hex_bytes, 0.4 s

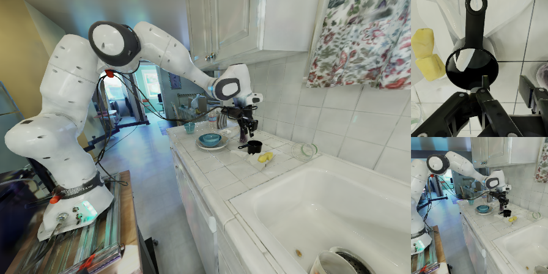R 218 271 660, 24 97 9, -41 2 91, 40. Camera 585, -3 38 92, 100 7 0

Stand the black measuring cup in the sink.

7FA7FD8008008008008B1
